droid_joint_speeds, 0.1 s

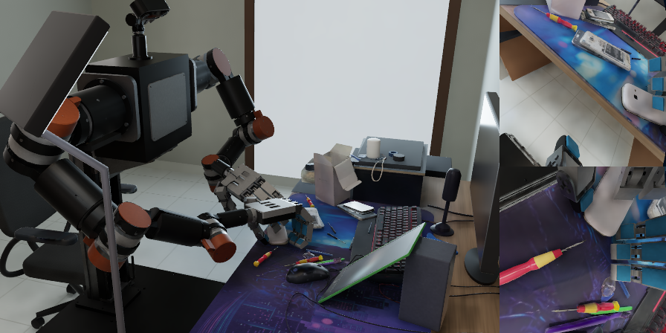R joints 146 -86 -9 53 -98 -26 -22, 461 -35 14, 9 0 -100, -95 -30 -9, 46, tips -99 -58 140, -110 -127 142, -76 -131 134, -50 -148 131. L joints -119 -92 13 76 -114 60 -77, 349 79 15, 33 37 -87, 94 -19 27, 141, tips -104 37 147, -155 202 129, -125 219 128, -92 230 129. Camera 847 -1352 754, -32 88 -34, 94 34 0

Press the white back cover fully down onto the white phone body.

[0.00, 0.00, 0.00, 0.00, 0.00, 0.00, 0.00, 0.68, 0.000, 0.000, 0.000, 0.000, 0.000, 0.000, 0.000, 0.000, 0.000, 0.000, 0.000, 0.000, -0.05, 0.05, -0.02, 0.05, -0.04, -0.03, 0.00, 0.02, 0.000, 0.000, 0.000, 0.000, 0.000, 0.000, 0.000, 0.000, 0.000, 0.000, 0.000, 0.000]
